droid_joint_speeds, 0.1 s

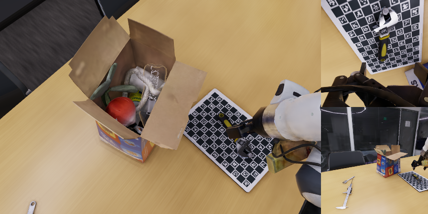R joints 0 -5 -24 -152 -32 173 34, 494 -176 120, 39 -20 -90, 47 88 0, 88. Camera 447 253 815, 33 -40 -86, -78 -63 0

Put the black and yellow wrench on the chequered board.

[0.01, 0.02, 0.00, 0.01, 0.01, 0.01, 0.01, 0.00]
